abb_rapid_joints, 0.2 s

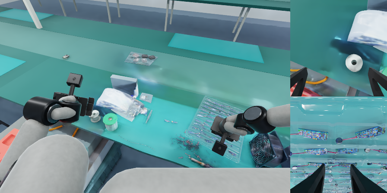R joints -69 55 -109 -98 -44 9 -36, 398 -277 21, 27 -17 -95, 53 85 0, 37. L joints 26 46 32 -149 55 69 19, 454 330 166, 73 14 -66, -2 -97 -23, 89. Torso joints 627. Base. Camera 64 63 599, 70 0 -71, 0 -100 0
T_ROB_R: MoveAbsJ [-69.4,55.0,-109.4,-97.7,-43.8,9.2,-36.2], vmax, fine, tool0;
T_ROB_R: g_MoveTo 36.8;
T_ROB_L: MoveAbsJ [25.8,45.6,32.0,-149.3,54.7,68.7,19.3], vmax, fine, tool0;
T_ROB_L: g_MoveTo 89.0;
Set_torso [626.7];
Set_base [0.0,0.0,0.0];

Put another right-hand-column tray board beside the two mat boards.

T_ROB_R: MoveAbsJ [-69.4,55.0,-109.4,-97.7,-43.8,8.8,-36.2], vmax, fine, tool0;
T_ROB_R: g_MoveTo 38.3;
